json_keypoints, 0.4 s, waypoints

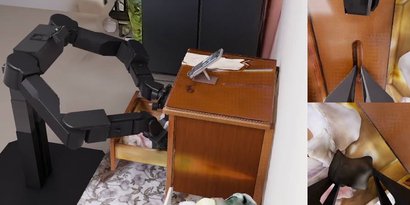R 676 -126 233, 27 37 -89, 82 -58 1, 69. L 736 14 350, 96 -24 -14, -14 4 -99, 12. Base. Camera 1034 -1731 1509, -20 81 -55, 97 24 0
{"right": {"points": [643.5, -169.9, 339.9, 639.5, -100.1, 232.7, 712.3, -151.7, 233.5]}, "left": {"points": [620.7, 42.8, 367.3, 733.8, 14.8, 334.5, 738.2, 13.5, 366.0]}, "base": [0.0, 0.0, 0.000]}

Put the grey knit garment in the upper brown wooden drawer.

{"right": {"points": [643.1, -170.4, 331.5, 637.0, -100.8, 224.0, 710.6, -152.9, 224.0]}, "left": {"points": [623.6, 46.2, 368.3, 737.0, 19.5, 335.5, 741.4, 18.2, 366.7]}}
